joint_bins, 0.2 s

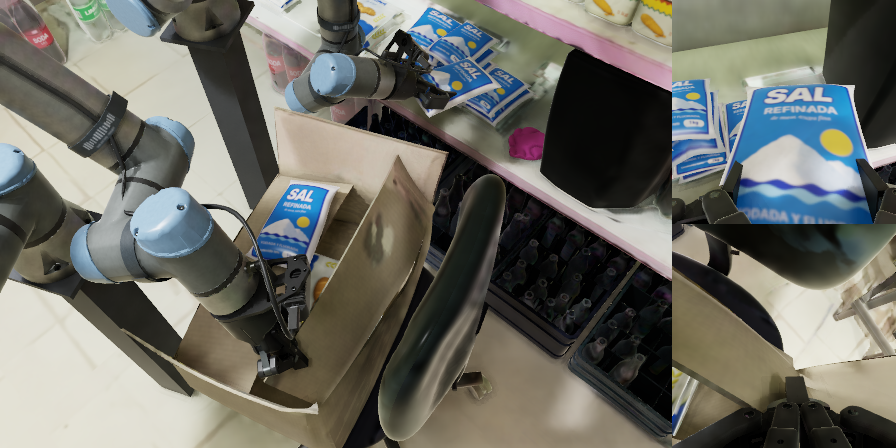R joints -80 -98 -136 -15 82 -16, 501 -390 426, 38 -7 -92, 35 -91 22, 0. L joints -95 -145 -127 44 133 -38, 540 299 295, 55 63 -55, 75 -66 0, 74. Camera 714 -615 1222, -25 48 -84, 94 33 -9

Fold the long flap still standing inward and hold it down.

130 130 120 132 127 108 1 126 152 110 140 102 159 110
